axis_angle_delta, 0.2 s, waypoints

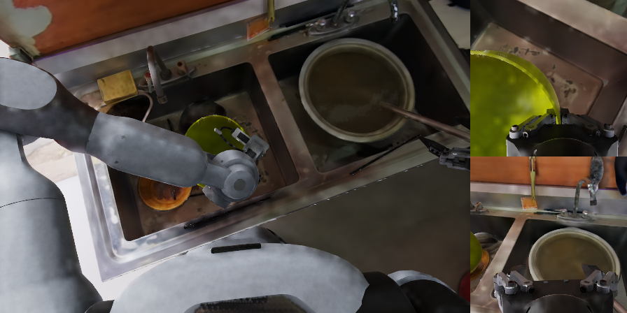R 300 -445 228, 74 31 -60, 39 -92 0, 90. L 306 -55 -17, 23 -17 -96, -70 -71 -4, 6. Camera 117 0 814, 27 -3 -96, -11 -99 0

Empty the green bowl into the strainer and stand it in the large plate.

left position: 0.3 0.4 -2.2; rotation: 1.00 0.01 0.07 0.7; gripper: 0.0
